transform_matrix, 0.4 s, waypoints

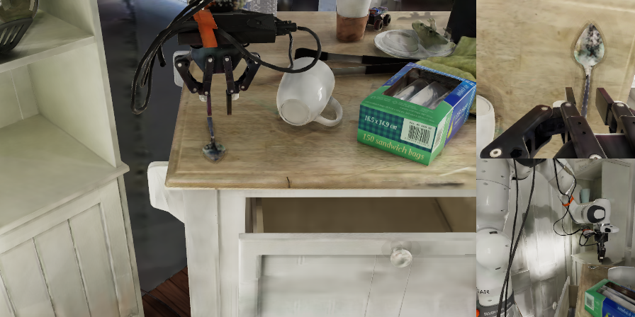R 558 -41 65, -1 0 -100, 69 73 0, 29. Camera 20 538 485, 54 -63 -55, -76 -65 0
matrix: -0.726 0.688 -0.007 0.558 0.688 0.726 0.003 -0.041 0.008 -0.003 -1.000 0.065; gripper: 0.029

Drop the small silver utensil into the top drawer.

matrix: -0.726 0.687 -0.006 0.560 0.687 0.726 0.004 -0.038 0.007 -0.001 -1.000 0.054
